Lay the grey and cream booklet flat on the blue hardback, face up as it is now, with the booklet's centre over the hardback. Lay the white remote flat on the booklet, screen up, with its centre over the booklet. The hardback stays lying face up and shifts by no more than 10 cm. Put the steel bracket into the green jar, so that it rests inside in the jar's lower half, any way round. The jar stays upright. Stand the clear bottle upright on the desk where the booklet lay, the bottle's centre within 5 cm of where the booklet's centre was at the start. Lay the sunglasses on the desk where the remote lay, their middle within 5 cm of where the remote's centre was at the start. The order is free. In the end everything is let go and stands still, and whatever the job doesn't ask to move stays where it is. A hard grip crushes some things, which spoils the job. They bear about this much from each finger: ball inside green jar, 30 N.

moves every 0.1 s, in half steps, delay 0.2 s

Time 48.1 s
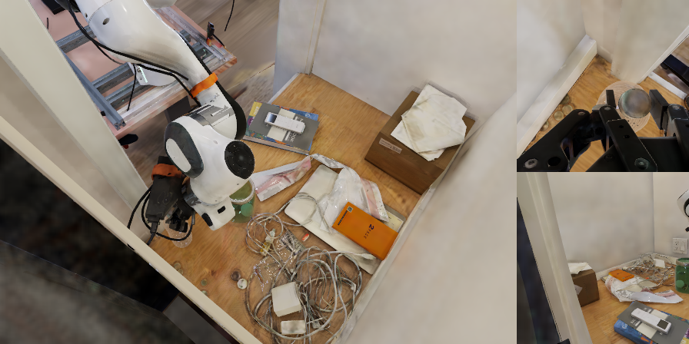C562 R451710322447585501503501600038e426606415

R552412613506518498490
R571440658506524498490
R581470688506530500490
R579486699507532502490
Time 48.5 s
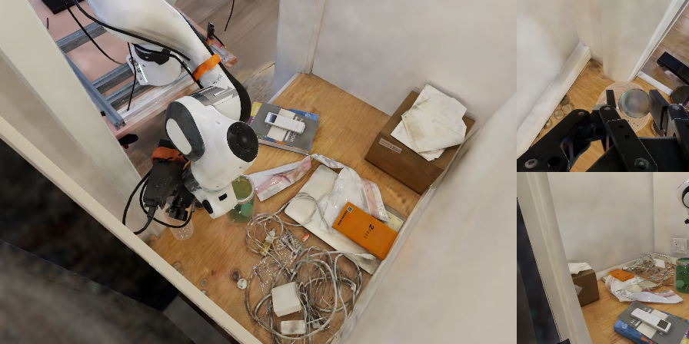C562 R455699329448585502509503600038e427601420

R576490698505534503490
R577486694504534501490
R583480687504534501490
R588474684504536501490
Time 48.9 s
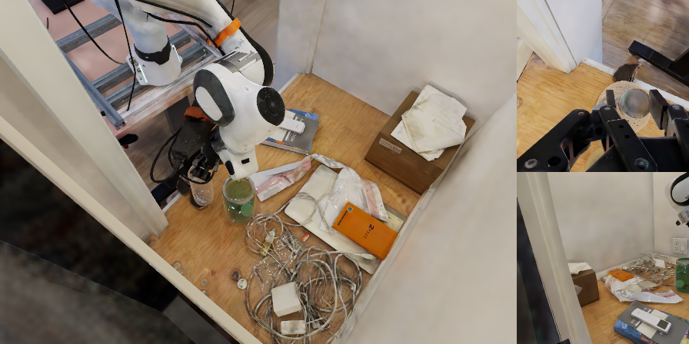C562 R468700355449585511524502597038e430593430

R601468677504536501490
R609464670504538501490
R620458660504540501490
R631454653504540501490
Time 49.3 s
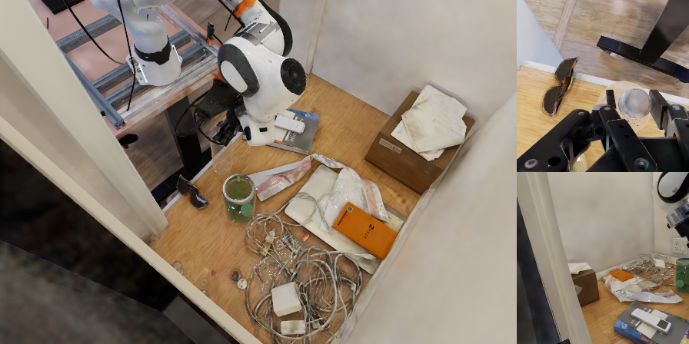C562 R482700381452585520542502591038e434589438

R643450640506542500490
R654446628508542499490
R665448618509542497490
R676454611512542498490
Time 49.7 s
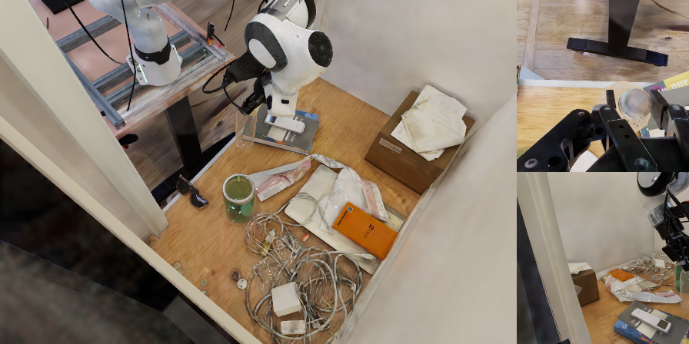C562 R500697403457586528560504580038e438588442

R684466605512542498490
R689474602515542499490
R694482596516540499490
R696490591516538499490
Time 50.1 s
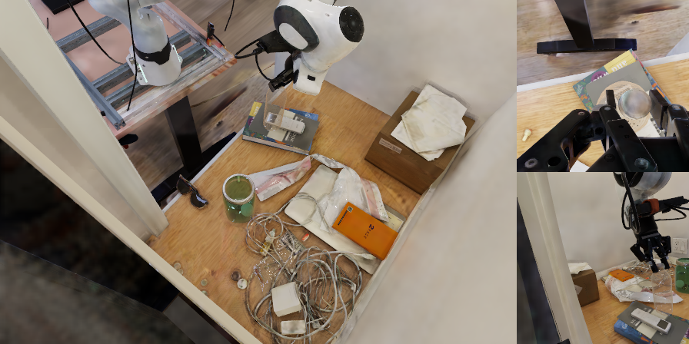C562 R523693419465587534576505564037e445591442

R700496583516538497490
R703502580516538497490
R700510575516536497490
R693516573514536498490
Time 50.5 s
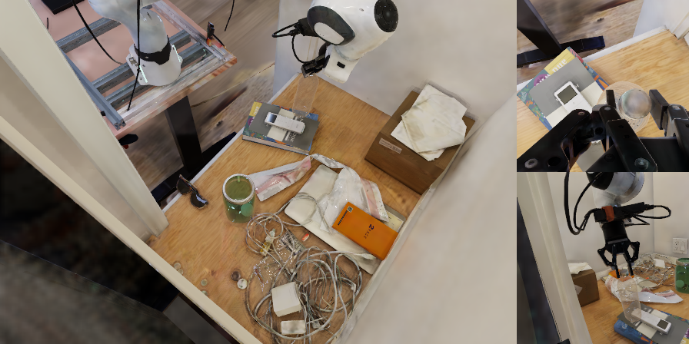C562 R552695433474587541589504546037e459602437

R648538554514526498490
R607556536514518498490
R565558519514510498490
R540550506514506498490
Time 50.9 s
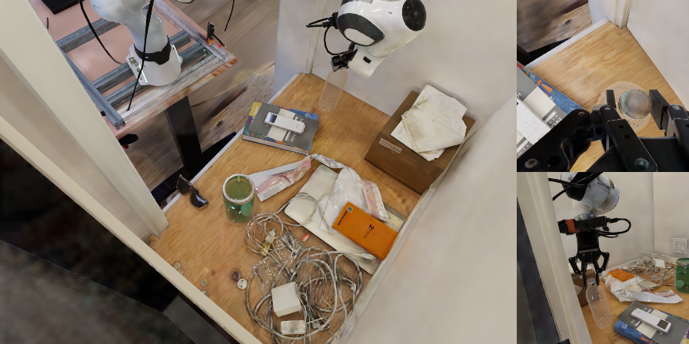C562 R573702442481587545594503533037e471613436

R528528503512504498490
R525508504511502496490
R524498509509500497490
R522494510509500495490
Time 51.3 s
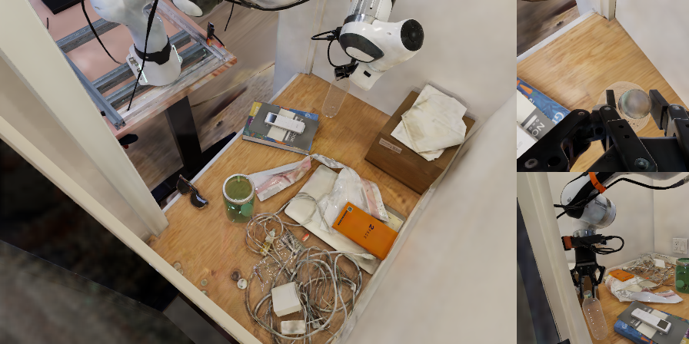C562 R575711442482586547595504530037e474619435

R521496512509498497490
R520494510509498497490
R520494510509498497490
R520494510509498497490
R520494510509498497490
R520494510509498497490
R518494511509498497490
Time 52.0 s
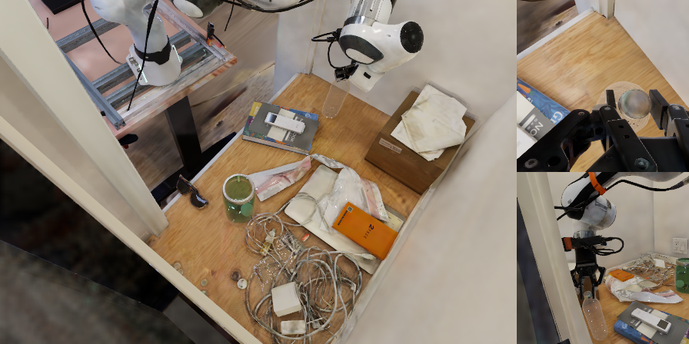C562 R575711442482586547595503530037e475619435

R513494508509498497490
R508494504506498498490
R503494501
R501494502
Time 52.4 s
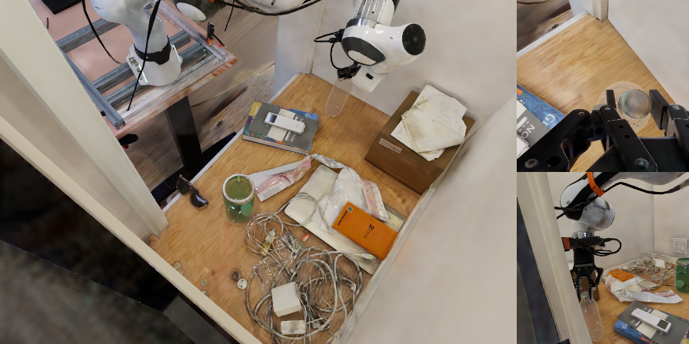C562 R577711443483585549595501531037e476621435

R499494503
R496494501
R496494501
R496494499
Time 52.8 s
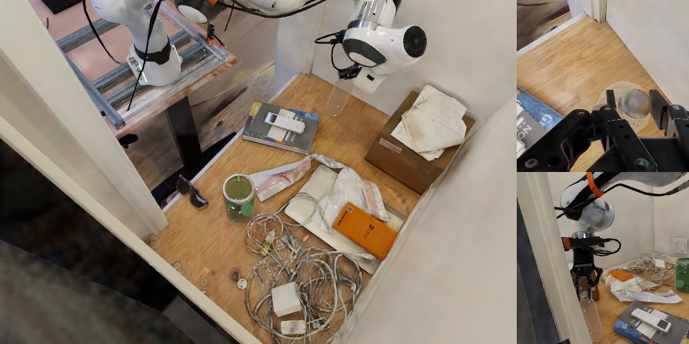C562 R578711443483585550595500531037e477622435

R496494499
R496494499
R496494499
R496496499
R495496497
R495496497
R495496497
R495496497
R495498497
R496500499
R496502501
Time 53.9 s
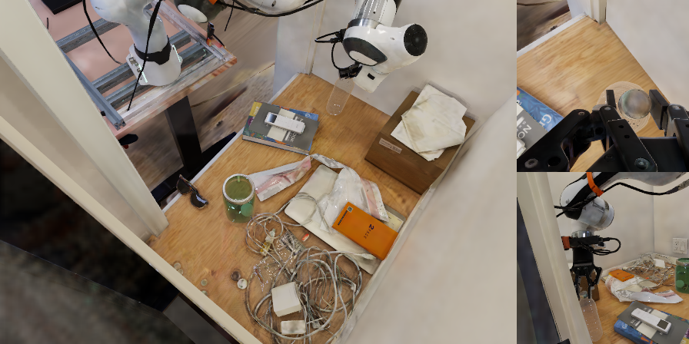C562 R578710443483585550595500531037e476622435

R496502501
R496502501
hold
hold
hold
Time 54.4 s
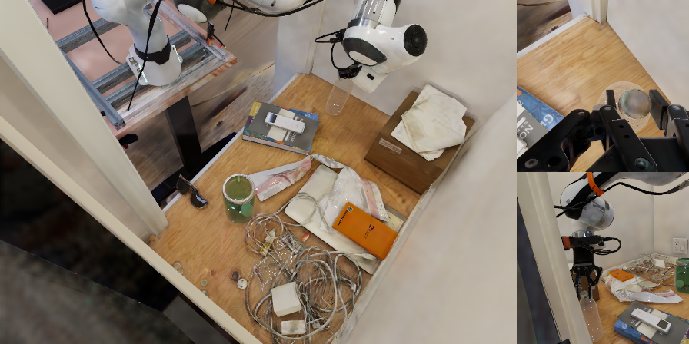C562 R578710443483585550595501531037e476622435

hold
hold
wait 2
R502500499500502500528
R504500499500502500528
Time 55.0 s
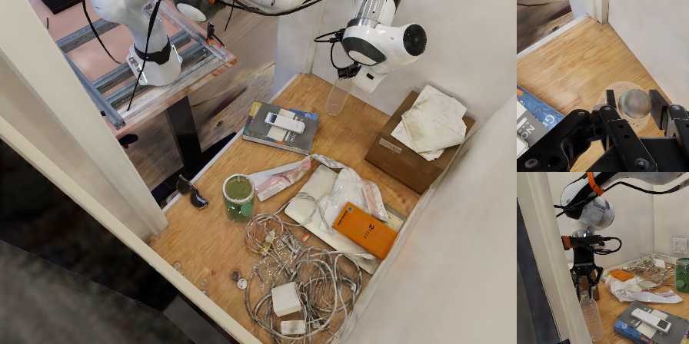C562 R577710443483585550595501531037e476621435

R503498497502502499528
R503496497502500499520
R510466480502500499510
R516438465
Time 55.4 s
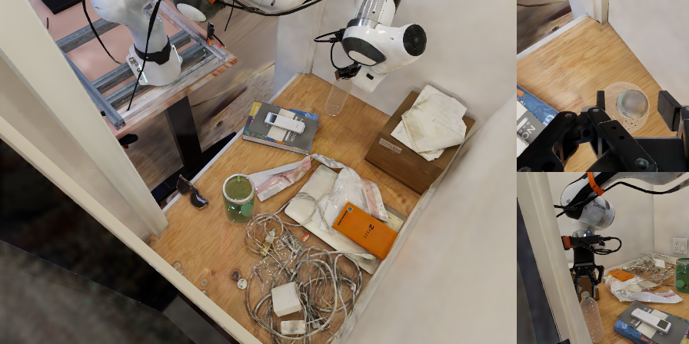C562 R577710443483585550595501531064e476621435

R480440433499518498500
R445458409497538499500
R395500393496556499500
R361534390494566500500
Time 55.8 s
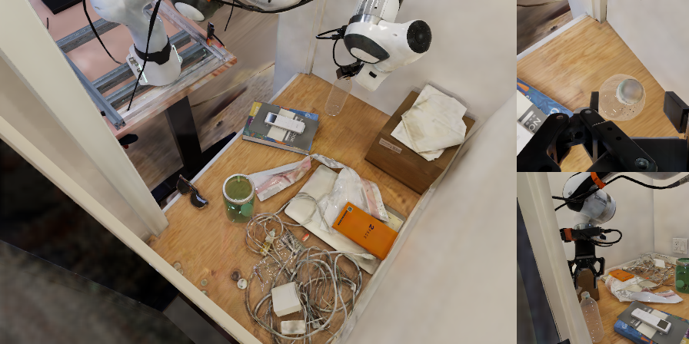C562 R577704438486585551596500527065e473619434

R334554399491574503500
R319562412487580506500
R314562427485584507500
R316556434486588509500
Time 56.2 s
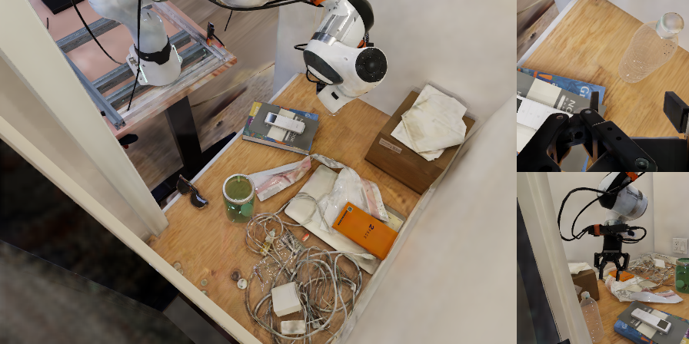C562 R562707418504585552600499493065e458605431

R323546436484592509500
R331536436484594509500
R340528437484594509500
R347524439486594509500
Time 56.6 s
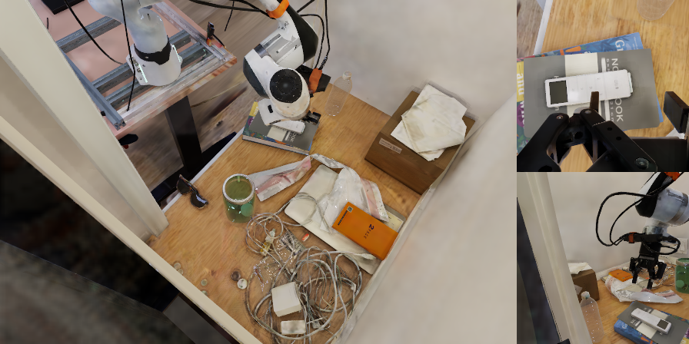C562 R535717405523588542586503448065e442592438

R355522436489592510500
R360520433490592509500
R367520424493592511500
R372520418493590511500
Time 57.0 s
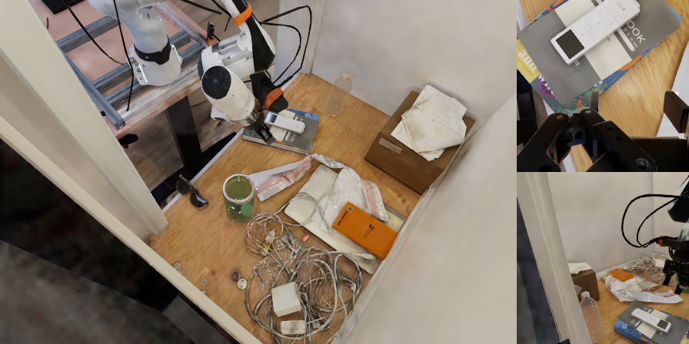C562 R510724394534591523549503413065e434585447

R380518405495590510500
R385518393497590509500
R393516375498590507500
R399518361500588506500
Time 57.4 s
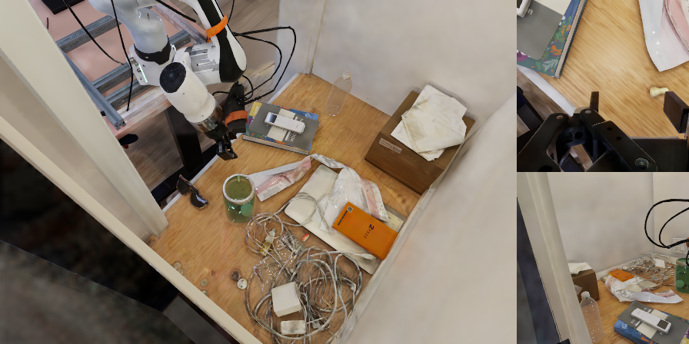C562 R487729382534594503501503400065e430583449

R411526350502584506500
R420534341504580505500
R448564361504560505500
R472592383501542504500
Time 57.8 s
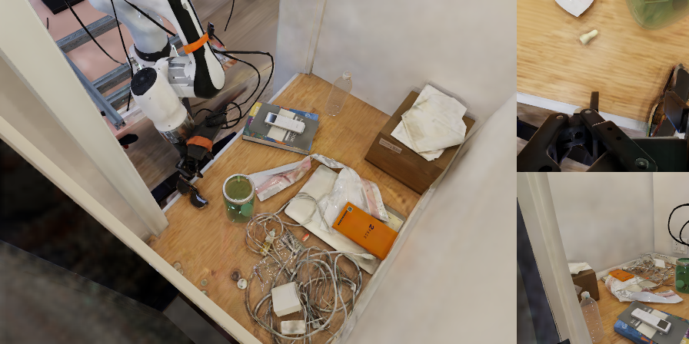C562 R466731365527595488454502411065e428585445

R501596420499522504500
R517592444499510503500
R528562457
R532534462
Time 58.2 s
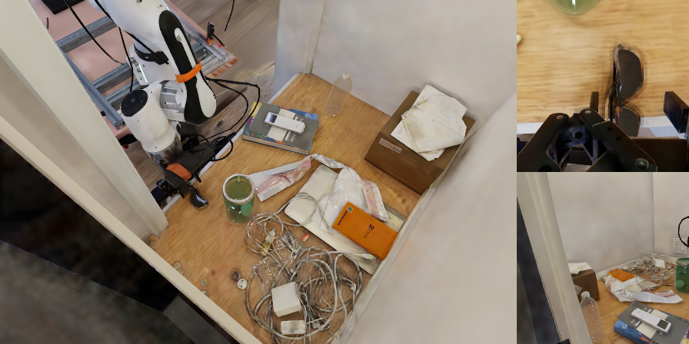C562 R457740353521596484434502425065e429591434

R532514464497496497500
R530504465496494495500
R527502468496494495500
R528502470497494497500
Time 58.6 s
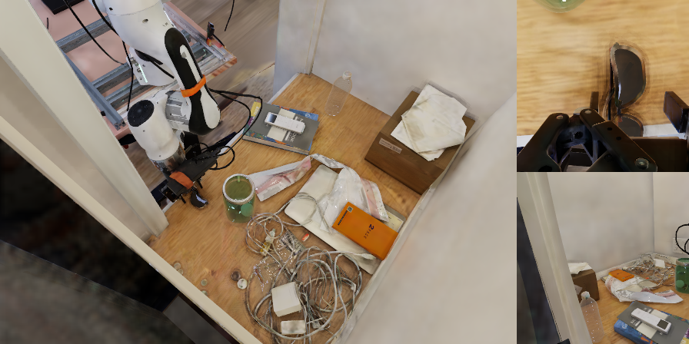C562 R457746352520597484432502426065e431595428

R523506475497494497500
R516508484
R508508493
R501504497
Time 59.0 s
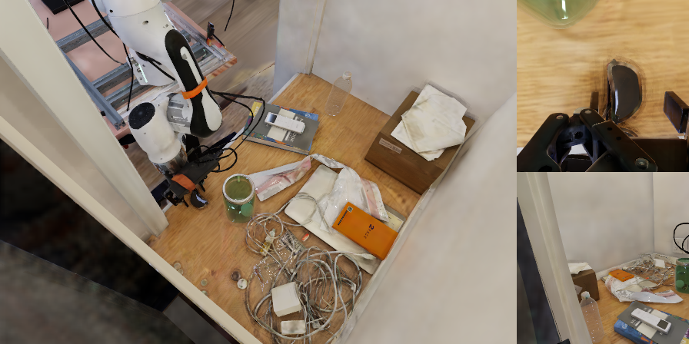C562 R460745349522596483433502425065e431596427

hold
R499496503
R499496503
R499496503
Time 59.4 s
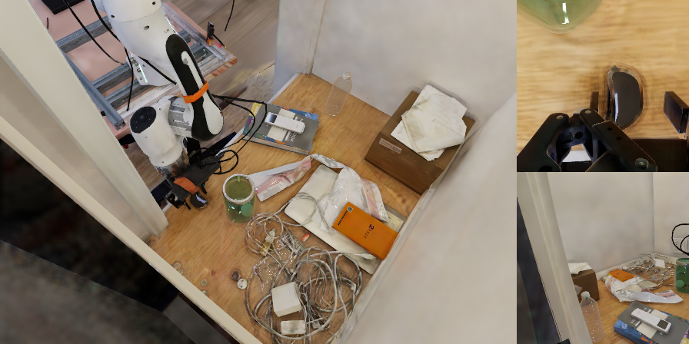C562 R461747348522596483434502425065e431597425

R499496503
R499496503
R499496503
R499496503
R499496503
R499496503
R499496503
R499496504
R499496504
R499498504
R497500505
R497500505
R497500505
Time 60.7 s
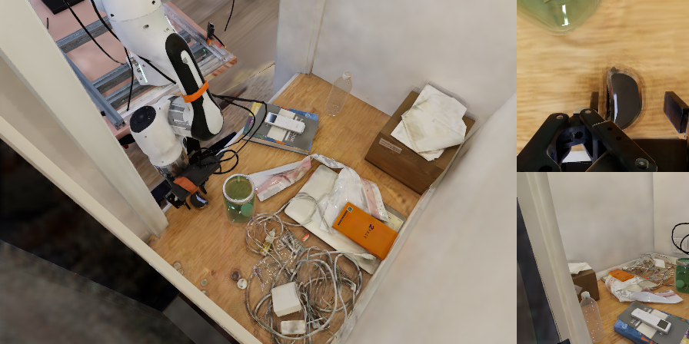C562 R461746347523596483434502425065e431597426

hold
hold
hold
hold
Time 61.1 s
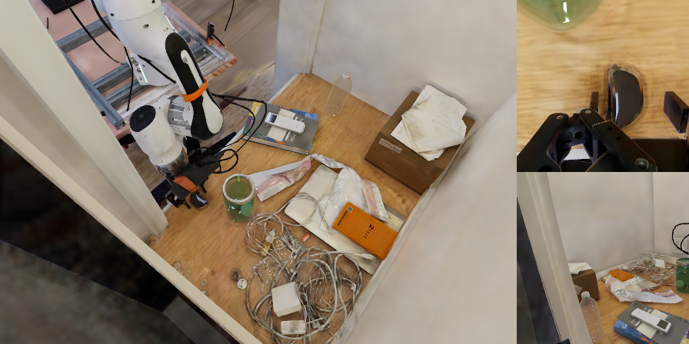C562 R460746348522596483434502425065e431596426

hold
R503516503
R506532504
R506542504
R502548499
R501546496
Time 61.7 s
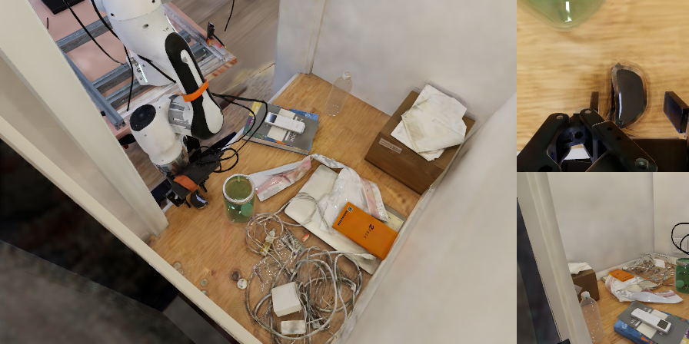C562 R461747349523596483434503425065e431597426

R501542491
R504532486
R505524484
R506518481
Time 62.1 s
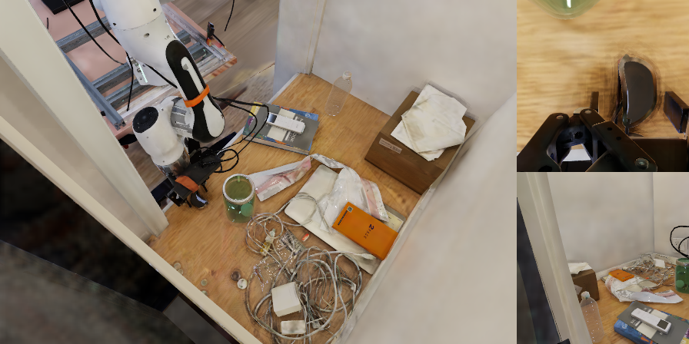C562 R460751351522596484435503424065e431599423

R506516479
R506516479498502501460
R506516481498502501460
R505516484500502500460
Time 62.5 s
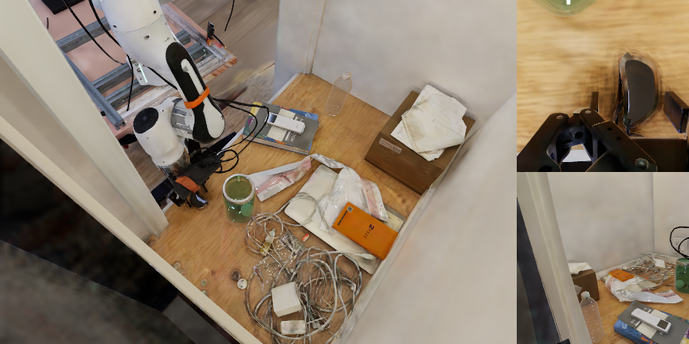C562 R460752351522596484435502424063e431599422

R505514490500500500460
R504516499502500499460
R503516503503500501460
R503516503503500501460
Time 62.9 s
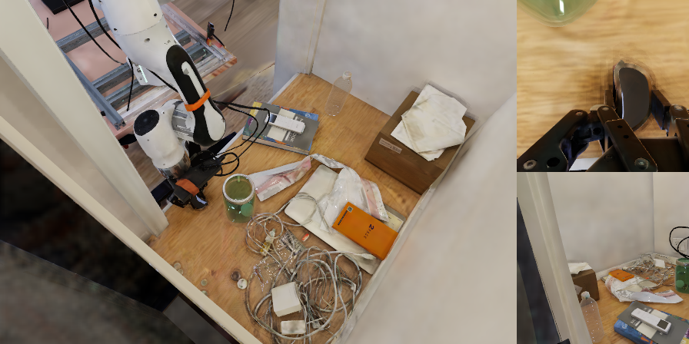C562 R461752348522596482434501425040e431600421

R503516503503500501460
R503516503
R504516505
R502516506
R502516506
R502484506
R502452506
R531442549503474501490
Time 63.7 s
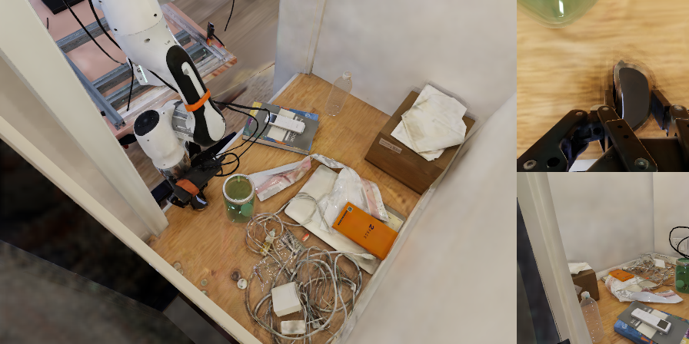C562 R461752348522596482434501425040e431600422

R558432592504448499490
R579440636504424499490
R584452666503412501490
R589466673501404502490
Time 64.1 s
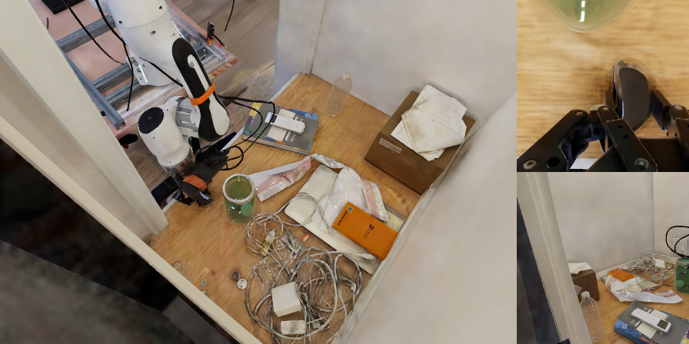C562 R467749352524596486445501417040e433598425

R592476670501402502490
R610486643501404502490
R627492616501406502490
R610496571501424504490
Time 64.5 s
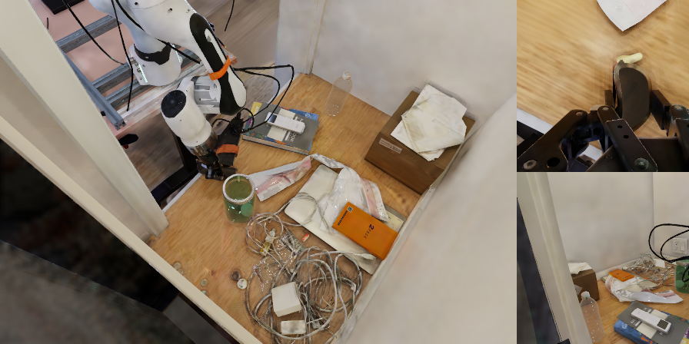C562 R484748375529596499489502401040e435594431

R589502534501442502490
R548514505501464502490
R513526494501480504490
R491528492503490503490
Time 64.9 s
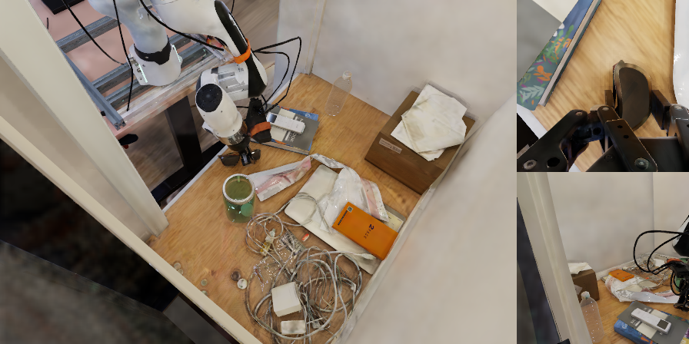C562 R503748387528596508526501403040e441595432

R486526496501494504490
R491512497501494504490
R491504497
R490504501
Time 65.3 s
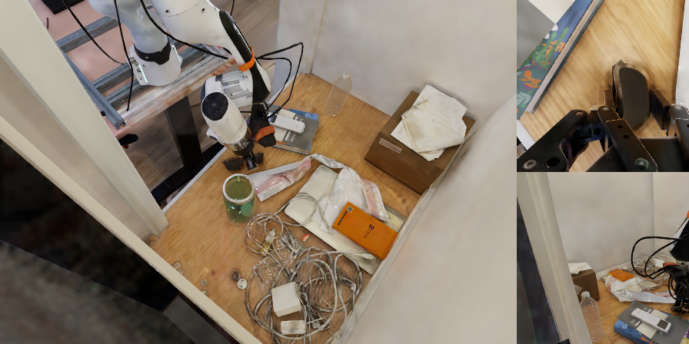C562 R504752386527596510530501405040e443598429

R489504504
R489504504
R489504504
R489504504
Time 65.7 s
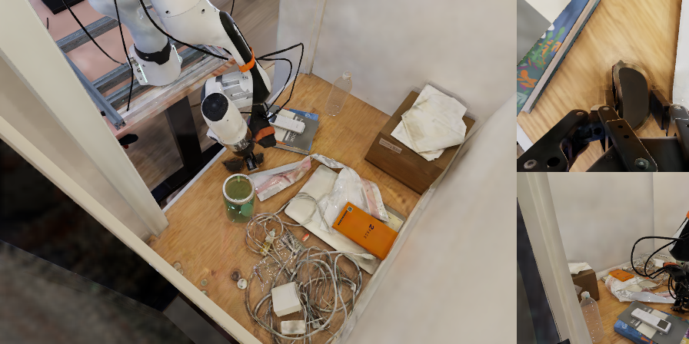C562 R505752385527596510531501405039e443598429

R489504504
R489504506
R489504506
R489502506503500503520
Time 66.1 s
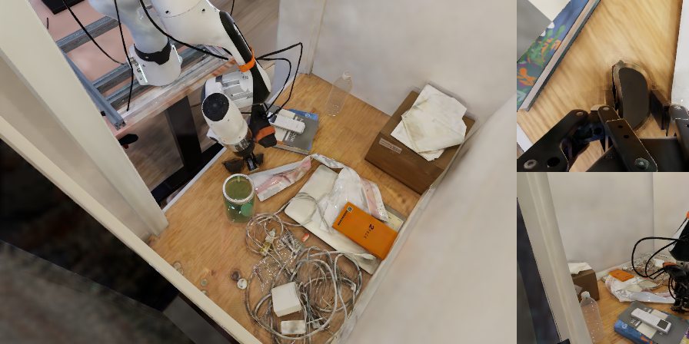C562 R505752385527596510532501405039e443598429

R489500506503500503520
R489498506503500503520
R491492505501500502513
R495462504
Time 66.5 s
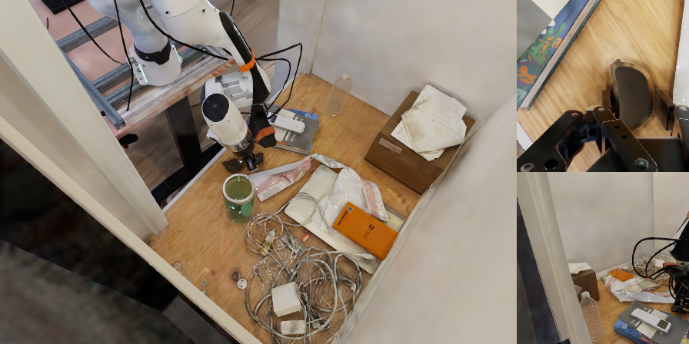C562 R504752385526596510532501405051e443598429

R497432505
R504386499
R509344495
R516314491
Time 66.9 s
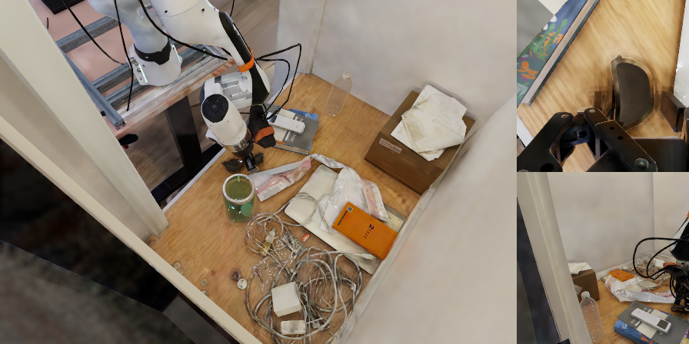C562 R504751385526596511533502406059e442597430

R520298489
R512348498
R502402506
R494454513
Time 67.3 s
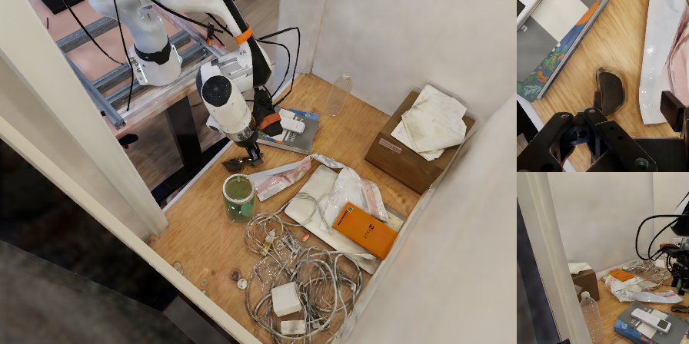C562 R507729381526596511534501406059e438589441

R490482514
R490490514
R492490513
R494488513
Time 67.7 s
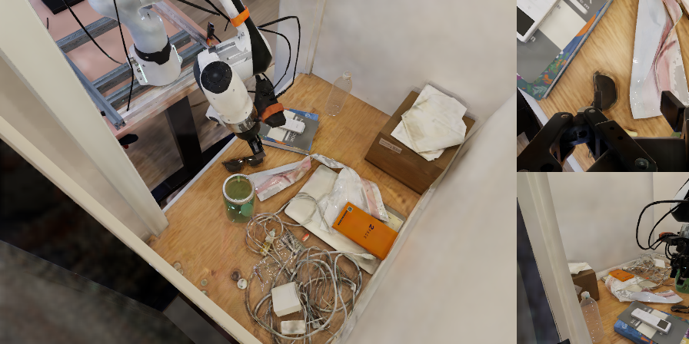C562 R508721381527596510534501406059e435585447

R495488510
R494486508
R495488504
R496494501
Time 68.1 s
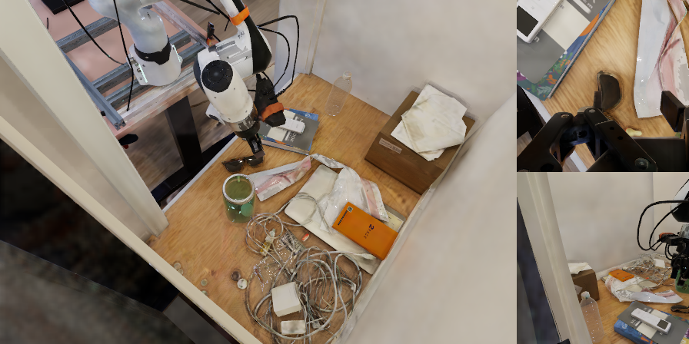C562 R507721382526596511533502405059e435585448

hold
hold
R502504499
R502504499
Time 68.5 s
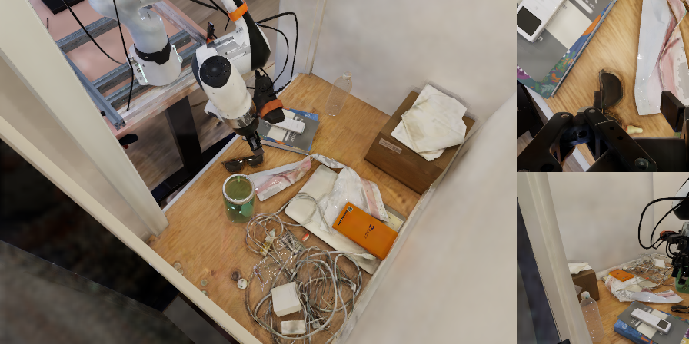C562 R507720382526596510532501405059e434584449

R503502497
R503502497
R503502497
R503502497
R503502497
R503502497
R503502497
R503502497
R503502497
R503502497
R503502497
R503502497
R503500497
R503500497
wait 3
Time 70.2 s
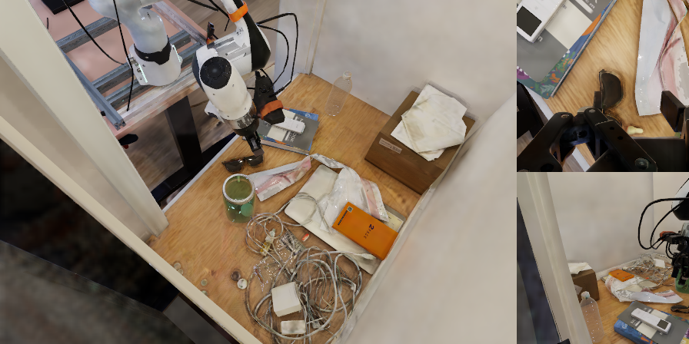C562 R507720382526596510532502405059e434584449

hold
hold
hold
hold
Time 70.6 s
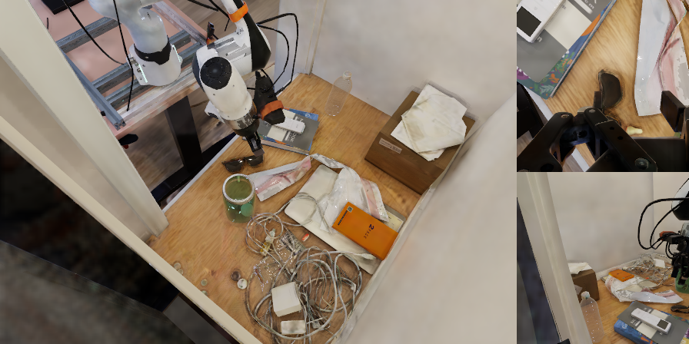C562 R507720382526596510532502405059e434585449

done
